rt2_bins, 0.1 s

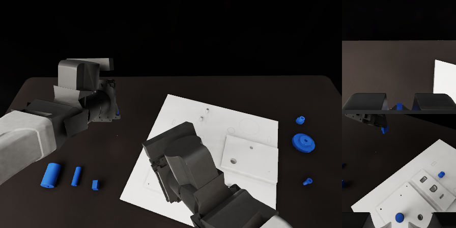R 340 -33 85, 63 38 -68, 51 -86 -2, 28. L 521 127 108, 78 -8 -62, -6 -100 6, 7. Camera 175 -36 559, 59 0 -80, 0 -100 -1

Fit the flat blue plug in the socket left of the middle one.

0 128 117 127 128 128 121 158 126 116 128 125 132 124 255
